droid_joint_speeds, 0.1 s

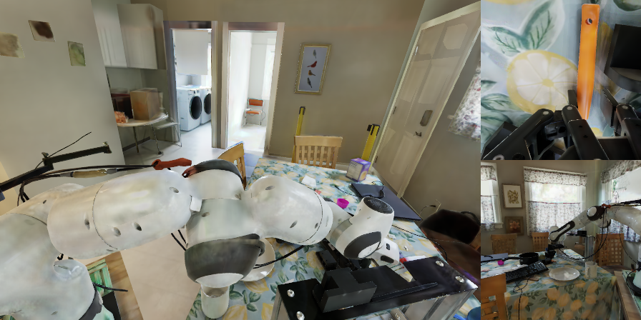R joints -42 68 26 -61 -26 134 9, 730 -345 15, 18 0 -98, 42 90 8, 30. Camera 101 -419 650, 61 68 -40, 76 -65 5

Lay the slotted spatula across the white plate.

[-0.01, 0.01, 0.02, 0.01, -0.03, -0.01, 0.01, 0.66]
